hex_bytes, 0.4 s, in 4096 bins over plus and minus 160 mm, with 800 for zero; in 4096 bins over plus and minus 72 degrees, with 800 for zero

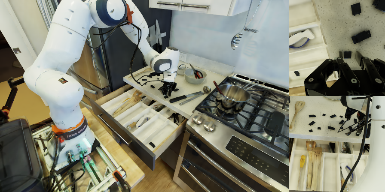R 157 626 798, 0 100 0, 85 0 53, 38. Camera 638, -1 62 79, 100 1 0

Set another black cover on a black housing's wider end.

7FC80E7F07FC803804FF9
